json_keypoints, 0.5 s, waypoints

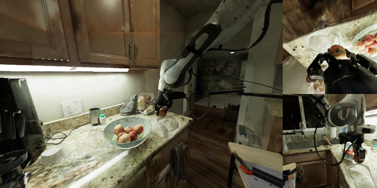R 518 -166 148, 16 -7 -98, 57 82 4, 64. Camera 324 394 397, 52 -84 -18, -85 -52 -5
{"arm": {"points": [498.4, -157.7, 265.8, 493.7, -200.8, 146.2, 541.9, -131.6, 149.2]}}

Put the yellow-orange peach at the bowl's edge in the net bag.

{"arm": {"points": [525.1, -189.7, 159.7, 518.0, -234.2, 40.8, 573.9, -171.6, 43.7]}}
